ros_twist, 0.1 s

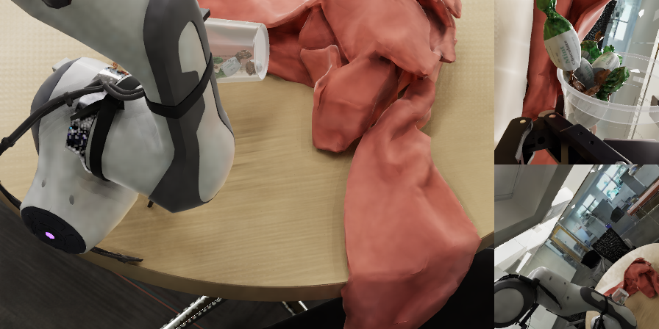R 624 238 115, 77 63 -11, -4 23 97, 83. Camera 295 -461 768, 32 58 -75, 88 -47 1

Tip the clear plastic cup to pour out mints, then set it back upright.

twist: {linear: {x: 0.000, y: -0.004, z: 0.002}, angular: {x: 1.35, y: 1.06, z: -0.21}}
gripper: {position: 0.083}
